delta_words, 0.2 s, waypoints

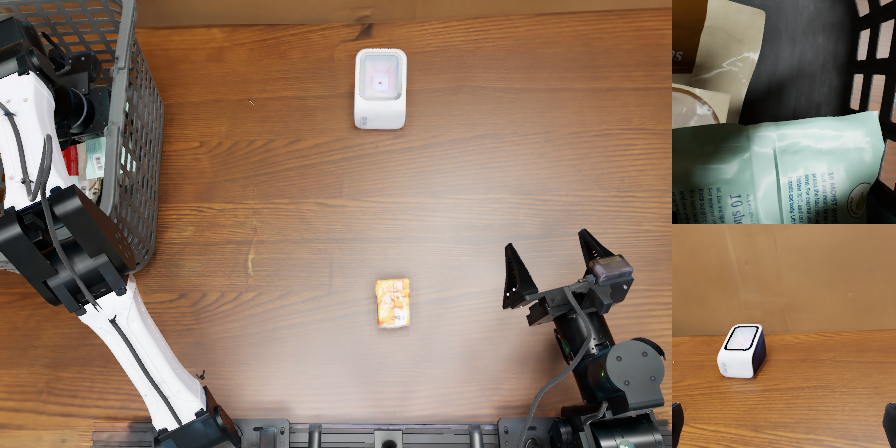R 235 712 218, -23 3 97, 96 16 22, 101. L -412 791 451, 6 96 26, 99 -10 13, 68. Camera 915, -5 94 33, 100 5 0

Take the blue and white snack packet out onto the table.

R right 0 tipaway 0 L left 1 down 2 tipaway 0 close 7
